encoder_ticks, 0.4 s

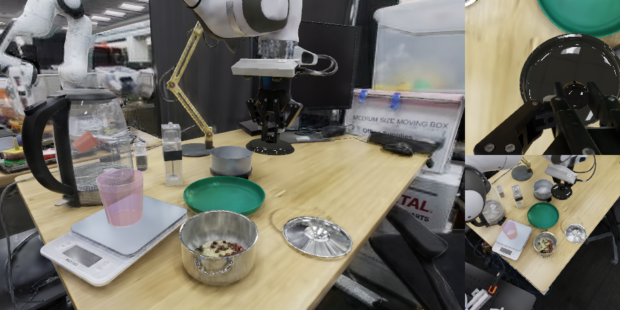R joints -13 52 -9 -65 9 116 -19, 725 -241 133, -1 1 -100, 7 100 1, 30. Camera 142 -441 290, 84 44 -32, 47 -88 3
1902,2635,1949,1307,2148,3368,1829,30

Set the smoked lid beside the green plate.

1863,2726,1953,1387,2150,3387,1779,0
